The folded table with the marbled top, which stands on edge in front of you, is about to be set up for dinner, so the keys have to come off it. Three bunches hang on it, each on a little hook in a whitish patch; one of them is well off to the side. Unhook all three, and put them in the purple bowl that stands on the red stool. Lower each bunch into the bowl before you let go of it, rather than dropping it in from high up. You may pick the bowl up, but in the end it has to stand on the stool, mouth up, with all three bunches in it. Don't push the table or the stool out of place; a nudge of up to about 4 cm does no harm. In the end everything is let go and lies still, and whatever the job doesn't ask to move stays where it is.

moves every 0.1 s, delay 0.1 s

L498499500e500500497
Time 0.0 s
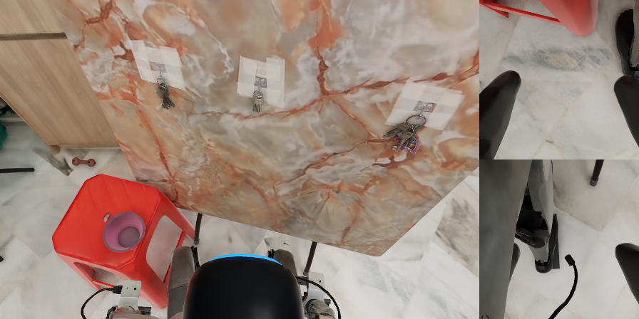C558 R544765290492592538599511494074e541678260 L418760280482595526598519497073e443672261

L495498500500500502500e500501490
L494498500e500502487
L498499501e500502489
hold
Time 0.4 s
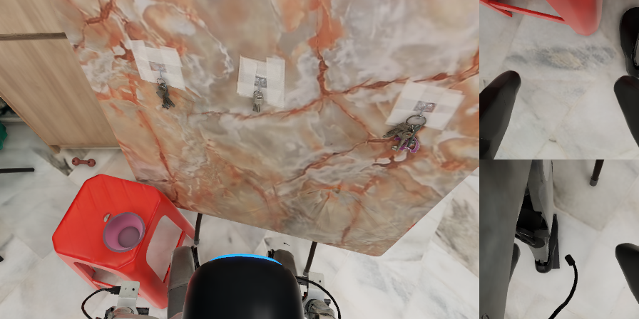C558 R544765290492592538599511494074e541678260 L416760280481595525598521497073e443672260

L498499500
hold
hold
hold
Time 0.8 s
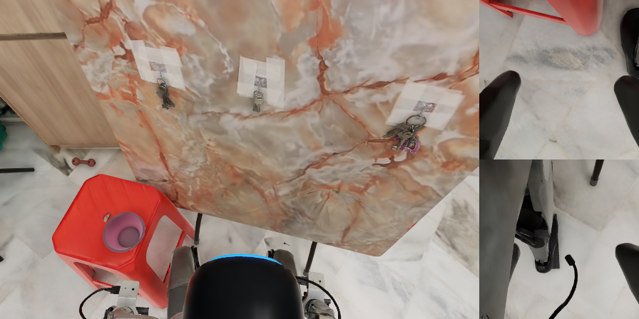C558 R544765290492592538599511494074e541678260 L416760280481595526598521497073e443672258

hold
hold
R500493504502499500500 L500491502504501499500
R500486508504499500500 L501482504507502498500
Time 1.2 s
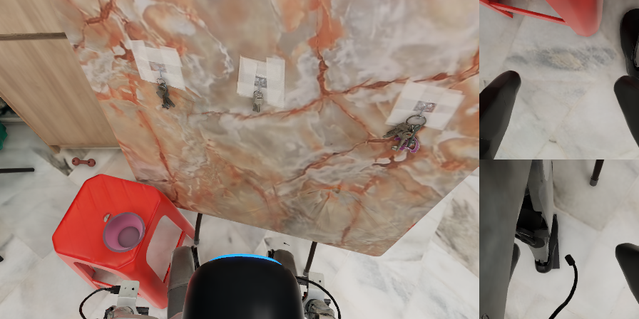C558 R544765289492592538599511494074e541678258 L416760280481595526598521497073e443672256

R499467524511498499500 L503462519516503495500
R500455536515496499500 L505448528523504492500
R499442541519495499500 L503433534529505491500
R499435544521494499500 L503426533531505491500
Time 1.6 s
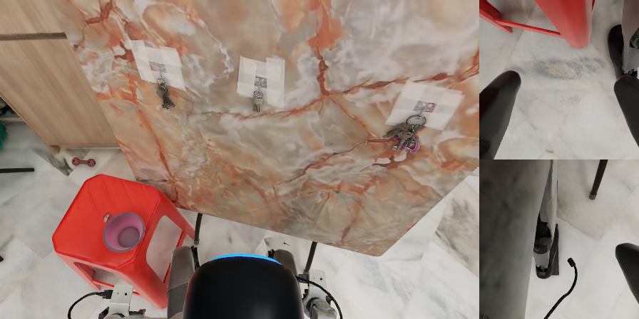C558 R544755294492588546599510498074e538679245 L417748280488591540599514496073e442669238

R498431542521495499500 L504424534531505491500
R498430541521494499500 L505424535531505491500
R500430539521495499500 L506424538529504493468
R502430537521496498500 L507425539527504494468
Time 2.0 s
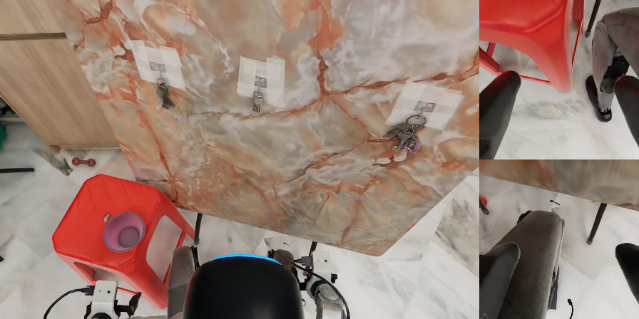C558 R544733307489575565599508507074e538678238 L420725289502574567600503493067e441662227

R505429534521497498500 L510427545524504495480
R509427531521499498500 L513431546521503496500
R512427528521500498482 L516435548519502497500
R514426527521502499482 L517436551518502498500
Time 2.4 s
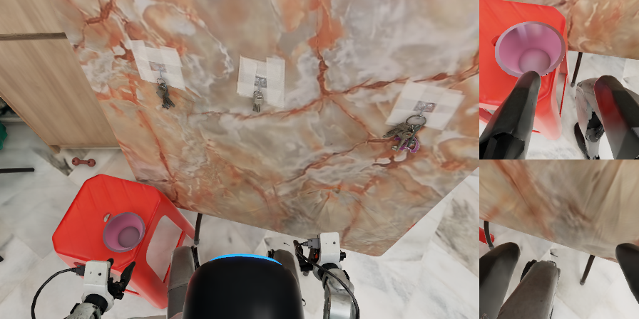C558 R545710319488558580599503512070e540678238 L425702304510553584599499489041e440660226

R518426524520503499489 L517439550516502498500
R521426521519505499500 L518441548515502498500
R524427517519506498500 L518441548515502498500
R525428515518507499500 L518442547515502498500
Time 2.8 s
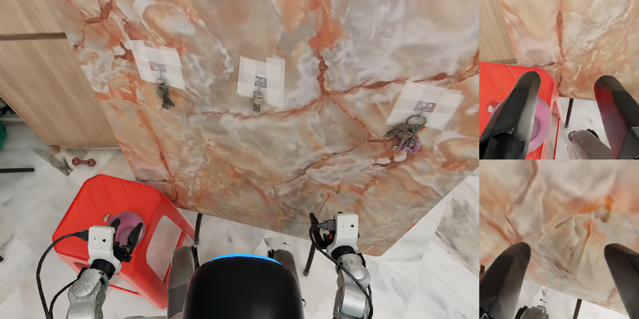C558 R551686327492538592600499509056e543678244 L432682323515535592599498485041e436663234

R529429512518509499500 L518443547515502498500
R531430510517510499500 L518443547515501498500
R532432507516511499500 L519444546514502498500
R533432507516511499500 L518446546514502498500
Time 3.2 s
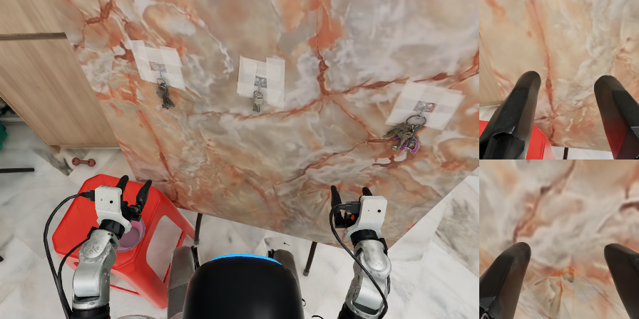C558 R558665332500520598600498501056e546678253 L439663339518519597598499482041e433666249

R533434506516512500500 L516449546513502498500
R533434506516512500500 L516449546513501498500
R530442505514510501500 L513456541511501498500
R529449505512509500500 L510461536510500499500
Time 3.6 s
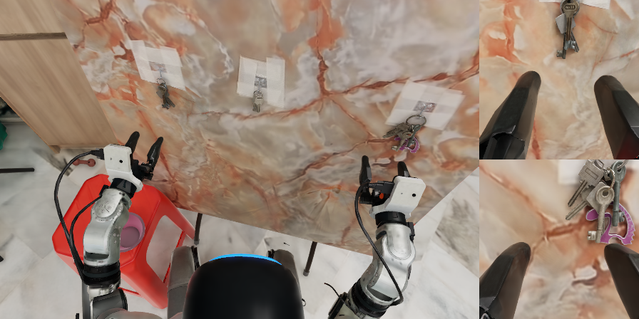C558 R570638336514498599599497486056e552672268 L448642357523500597597499477041e435663270

R522463504509507500500 L508468529509500499500
R516472503507506500500 L508469525509500499500
R510483500504504500500 L504480515506500499500
R506489499503503500500 L501486506504500499500
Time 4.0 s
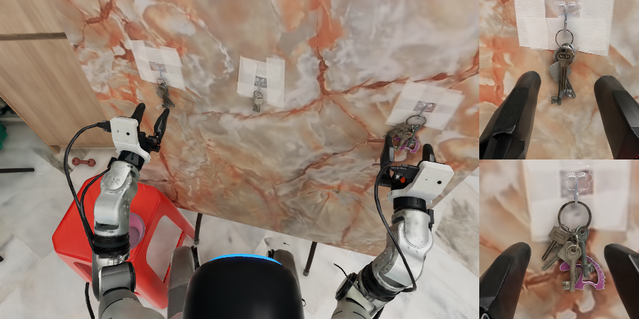C558 R576626338520488597598500480056e555667275 L451633368524491597597500476041e438659281

R504494498 L500491501
R503494498 L500489500503500500500
R502494498 L500489500503500500500
R502494498 L500488500503500500500
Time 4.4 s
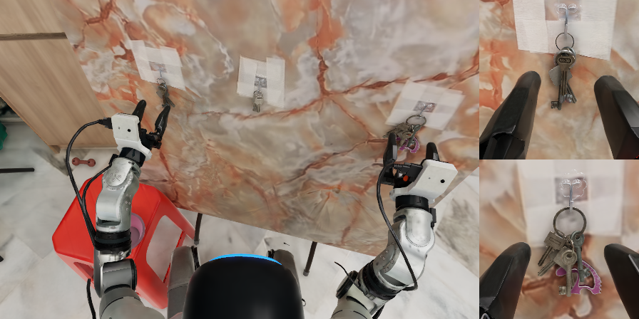C558 R577625338521488597598500479056e555666276 L452633369524491597597500476041e438659282

R502496499 L500490499
R501496499 L499493499
R500497499 L499496499
L500497500
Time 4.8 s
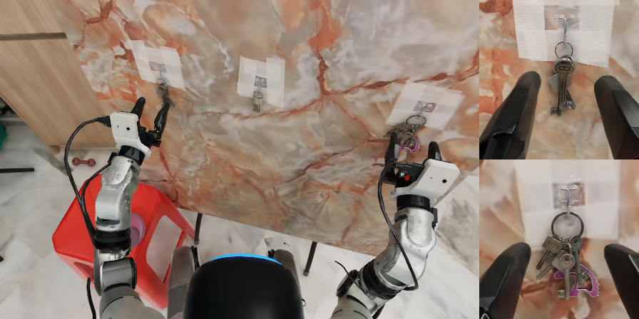C558 R577624338522487597598500478056e555666276 L452631369523489597597500476041e438658282

L501498500
hold
hold
hold
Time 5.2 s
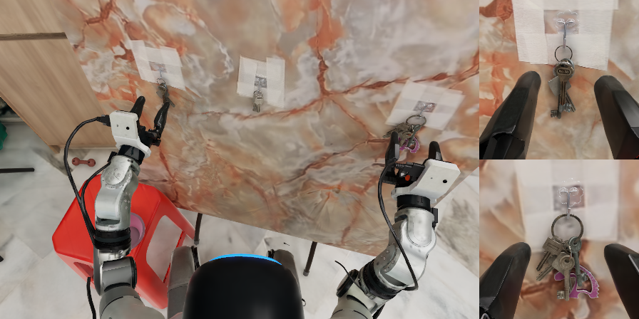C558 R577624338522486597597500478056e555666277 L452630369524488596597500476041e438658283

hold
R503499509 L501499506
R506498518 L502497513
R507498523 L502497521
R505499524 L502499526
R504498520 L503501523
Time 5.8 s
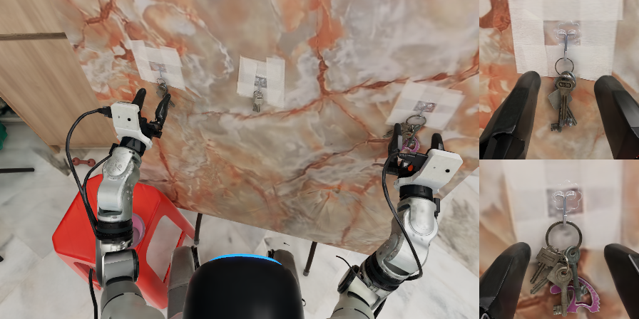C558 R580623343523486596597501477056e555664279 L452627373523487596597500476041e440655286

R503499518 L502504519
R501499511 L503503515
R500499506 L503501514
R499499502 L503502509
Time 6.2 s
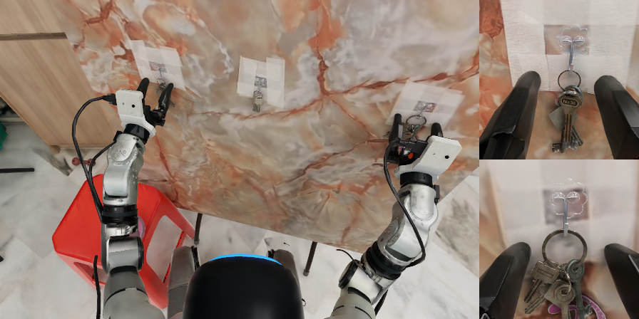C558 R581623348523487596597501477056e556662281 L453627380523488597597500477041e442651291

R499498501 L502503504
R499498501500499499460 L503502501500501500460
R498499501500499499460 L503501501501501500460
R498499500500499500460 L503501501500501500473
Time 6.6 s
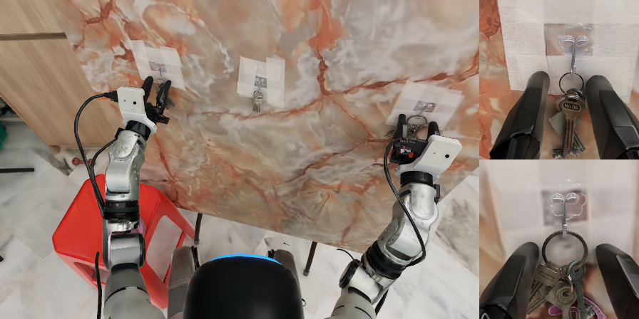C558 R582623348523487596597500477038e556662281 L453627381523488597597500477023e443650292

R498499500500500500467 L502501501500500501481
R499499500500500500467 L501501500500500501481
R499499500500500500468 L501501500500500500481
hold
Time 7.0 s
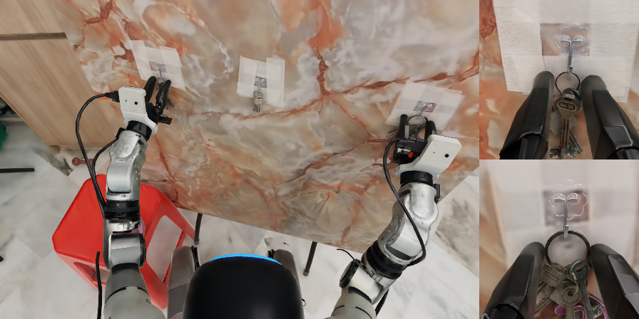C558 R581623348523487596597500477033e556661281 L454627381524488596597500476020e443650292

hold
hold
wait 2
R500496499 L499496498
R500491498 L499492496
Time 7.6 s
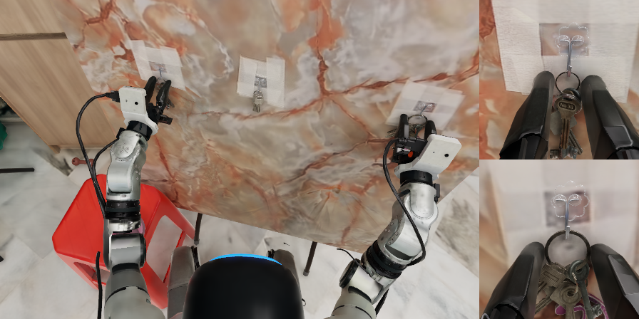C558 R581622348523487597597500477033e556661281 L454627381524488596597500476020e443650292

R500489495 L498489493
R500489493 L497487491
R498492487 L495488481
R496494481 L493491473
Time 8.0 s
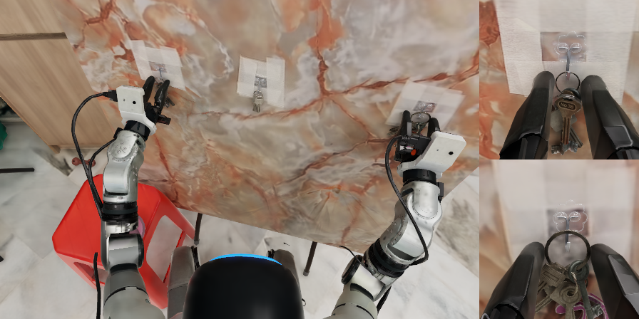C558 R580619347523487597597500477033e557660282 L454625379524489597597501476020e442651291

R490501474499498500490 L487505467498497499490
R484507469498497499490 L486510465497495498490
R468523481495491498490 L480529466492488497490
R454536494492486497490 L475543468489484497490
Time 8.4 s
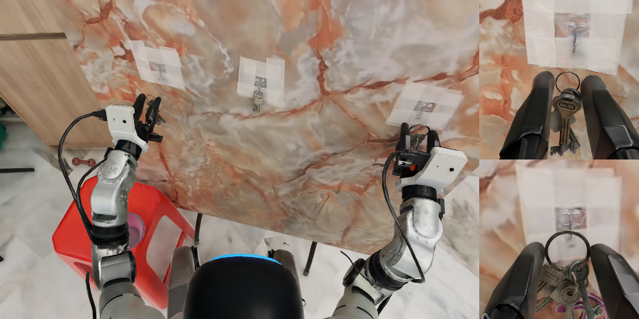C558 R576619338520488597598498479033e557662280 L449630368518494598598498482020e438657283

R445547503489482497490 L472554469486481496490
R439549506488480496490 L470557469485480496490
R437549506488480496490 L470558467483480496490
R437547505489480495490 L469557465482480496490
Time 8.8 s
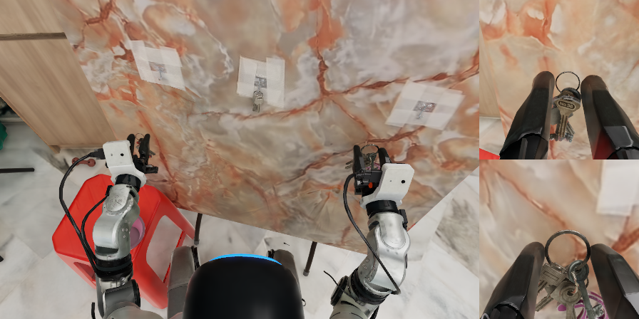C558 R557636339500501600600494500033e552669274 L439651357496513599600493505020e440666272

R437549502487480495490 L469558462480481496490
R438550500486481495490 L470559460478481495490
R437551497483481495490 L470558457476482495490
R437552495481481495490e496502499 L470557455475483494490
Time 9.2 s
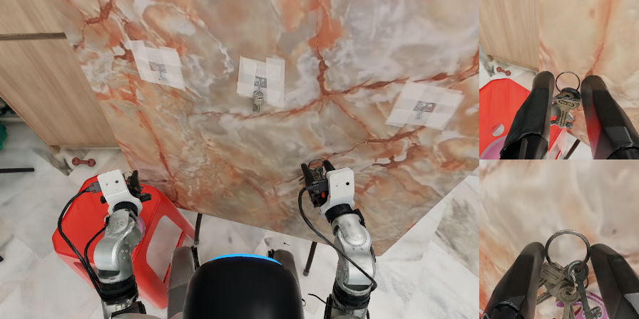C558 R534652340475518595596491527033e548674268 L428673344474539589595492531020e443671263

R439553491479482494490e494500505 L472554456475485494490
R436555488477481494490 L475551458477486494490
R442550487478484494490 L481541467481489495490
R448548487479485494490 L486532474486492497490
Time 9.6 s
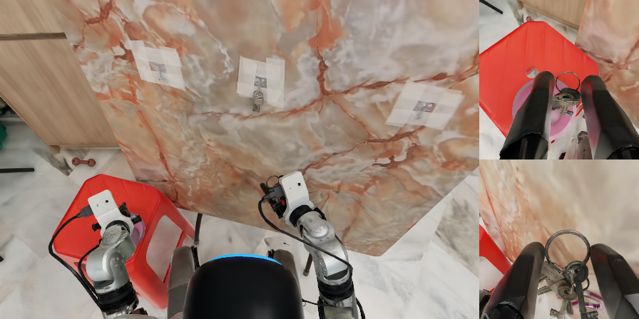C558 R513669337457541581587494549033e545674270 L418690330463562569587498549020e446673260

R461539489483489495490 L492518485492496498490
R472529492487492496490 L496509493496498499490
R486516495493497498490 L498504496
R495508498497499499490 L499503497
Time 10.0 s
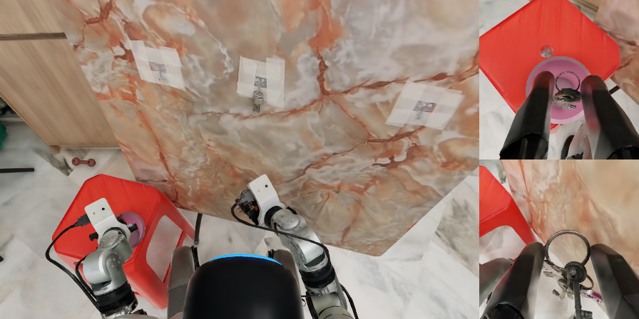C558 R500681334451557566579499561033e541673274 L416696325461569561584501554020e446673260

R500503499 L500503498
L500502498
L500502498
L500502499
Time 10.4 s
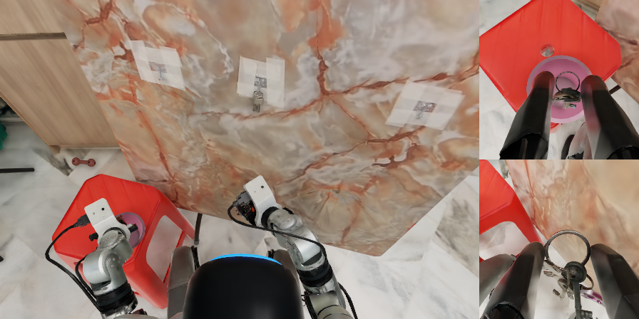C558 R498682334450558564579499562033e540673274 L415696325461569560584501554020e446673260

hold
hold
hold
hold
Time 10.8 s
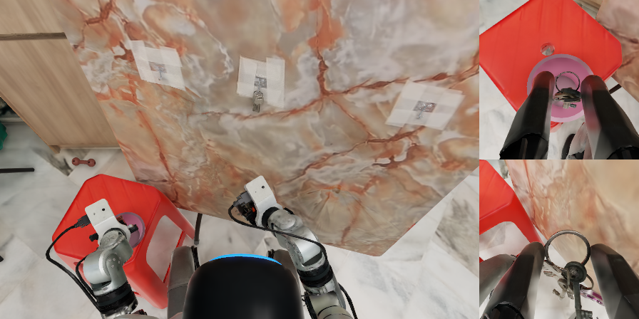C558 R499682334451558565579499561033e540673274 L415696325461570560584501554020e446673260

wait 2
L499508501
L497516502498500499490
L496527505497500498490
L494535506496500498490
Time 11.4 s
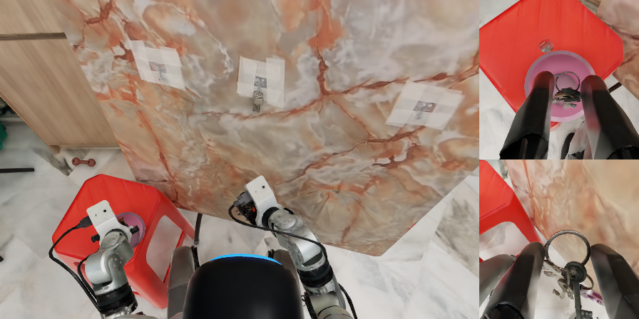C558 R499682334451558565579499561033e540673274 L415700325462571559584501554020e445673259

L494539507496500498490
L492539507496499498490
L492532509497499499490
L492524510
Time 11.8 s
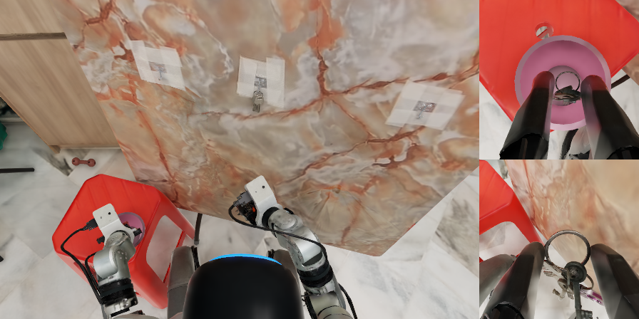C558 R499682334451558565579499561033e540673274 L414713327464575555584501554020e444672260

L491519511
L491517512
L490516513
L490516512
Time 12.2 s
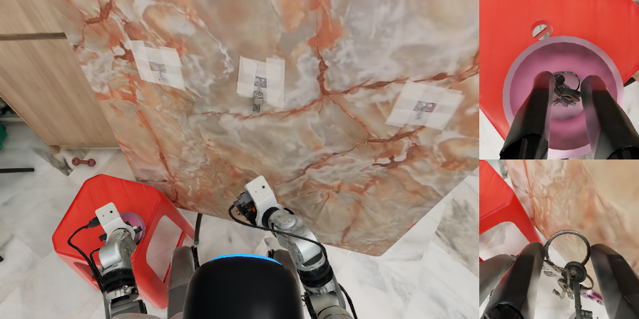C558 R499682334451558565579499561033e540673274 L411720331464576555584501554020e443671265

L491516511
L492518508
L495511505499500500514
L497504502500501500513
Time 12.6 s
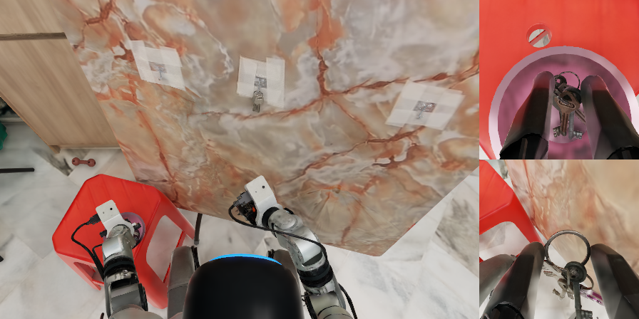C558 R499682334451558565579499561033e540673274 L408726335464576554584501555020e443668272

L500500501500501500510
L499498503
L499498502
L500498502
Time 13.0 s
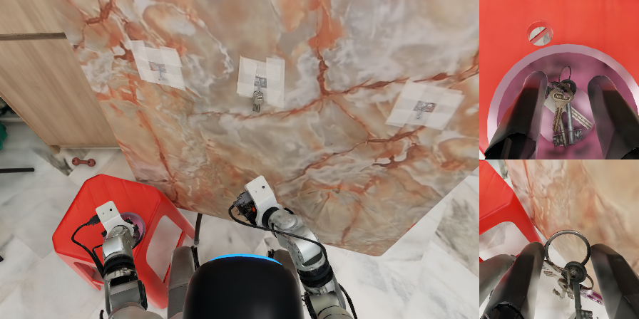C558 R499682334451558565579499561033e540673274 L408727335464576554584501555031e442667273

L500498503
L500498503
L500499502
hold
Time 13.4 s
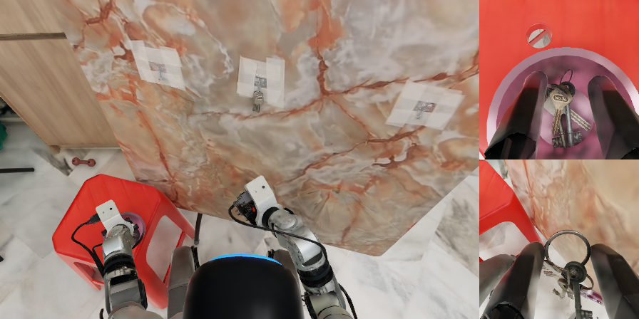C558 R499682334451558565579499561033e540673274 L408727335464576554584501554031e442667273

hold
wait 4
L502491497501498499500
L504482494503497497500
L508471485508492493500
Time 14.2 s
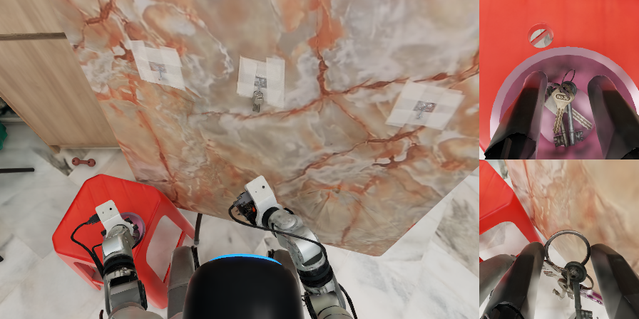C558 R499682334451558565579499561033e540673274 L408725334463576554584502555031e443668272

L511463481512488489500
L507470475517483486500
L503481471519480483500
L498492465520478483500
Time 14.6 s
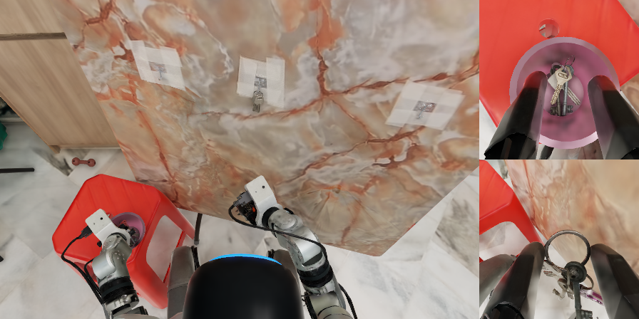C558 R499682334451558565579499561033e540673274 L410717326465574558573484566031e446673260

L497495465520477483500
L495500468519479484500
L493503472518480485500
L491511486512487491500
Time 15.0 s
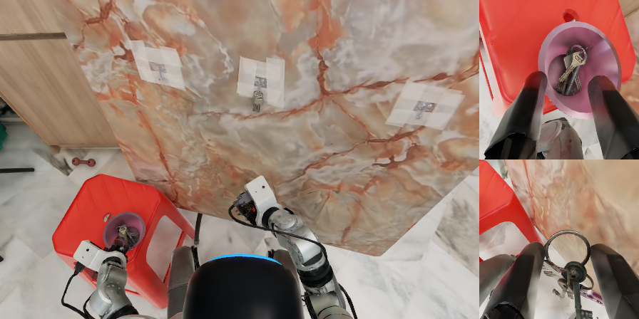C558 R499682334451558565579499561033e540673274 L410717315464568563548456576031e454675251

L493519498506493495500
L494516500501497499500
L498510497
L500504495
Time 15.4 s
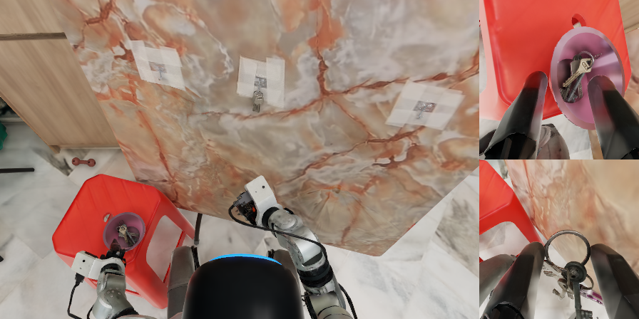C558 R499682334451558565579499561033e540673274 L408721314462565566539446575031e455676251

L501503496
L501503496
L501503496
L501503497
L501502497
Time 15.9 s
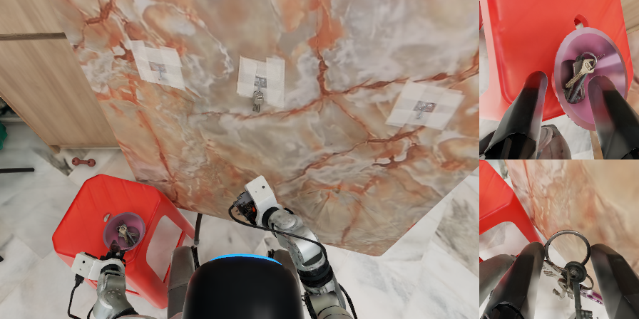C558 R499682334451558565579499561033e540673274 L408722314462565566538447575031e455676251

L501501498
hold
hold
hold
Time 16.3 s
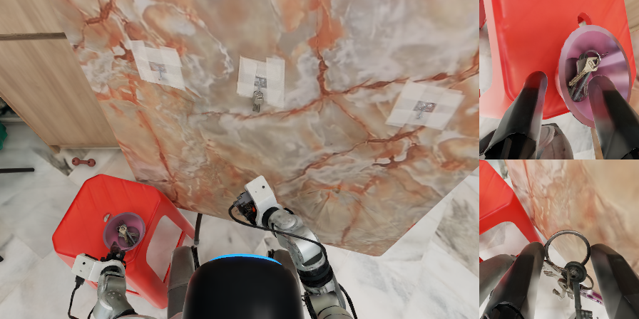C558 R499682334451558565579499561033e540673274 L408722313462566565538447576031e455676250

hold
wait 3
L495506504
L491512507
L489518511
